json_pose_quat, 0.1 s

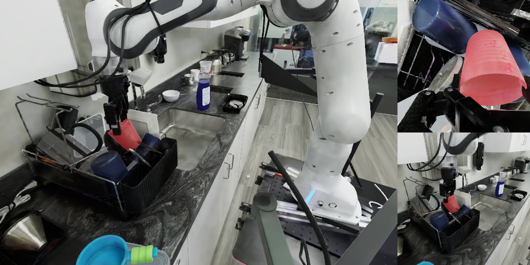R 590 286 399, -6 11 -99, -52 85 13, 76. Camera 94 670 741, 42 -74 -53, -87 -49 0
{"arm": {"position": [0.590, 0.286, 0.399], "rotation": [0.012, 0.270, -0.961, -0.062], "gripper": 0.076}}

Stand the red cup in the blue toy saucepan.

{"arm": {"position": [0.592, 0.298, 0.457], "rotation": [-0.085, 0.274, -0.955, -0.070], "gripper": 0.036}}
